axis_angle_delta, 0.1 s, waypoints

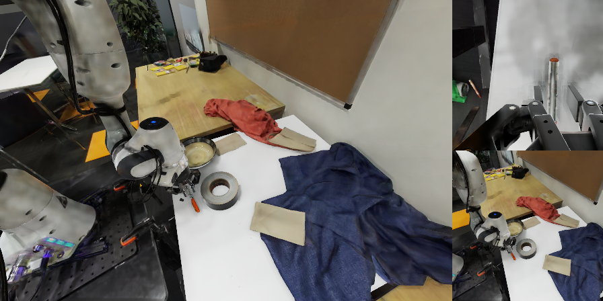R 350 -15 17, 1 0 -100, 100 -3 1, 32. Camera 338 -430 603, 31 63 -71, 85 -53 -10

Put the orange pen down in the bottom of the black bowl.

position: 0.0 0.1 0.0; rotation: 0.09 -0.03 -1.00 0.5; gripper: 0.0
